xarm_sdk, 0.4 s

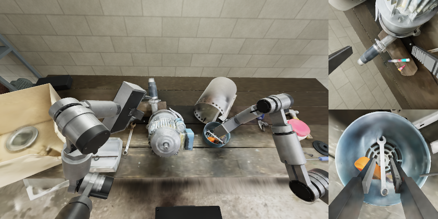R 508 -99 78, 18 11 -98, 50 -87 -1, 22. L 522 282 276, 58 -33 -74, -55 52 -66, 92. Camera 204 208 701, 59 -2 -81, -1 -100 2
right.set_servo_cartesian([508.3, -98.8, 78.3, -179.6, -12.4, 29.9])
right.set_gripper_position(204)
left.set_servo_cartesian([522.1, 282.0, 276.1, -138.5, 6.9, -127.3])
left.set_gripper_position(849)

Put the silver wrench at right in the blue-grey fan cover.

right.set_servo_cartesian([508.1, -97.6, 127.9, -179.4, -12.7, 30.0])
right.set_gripper_position(194)
left.set_gripper_position(847)
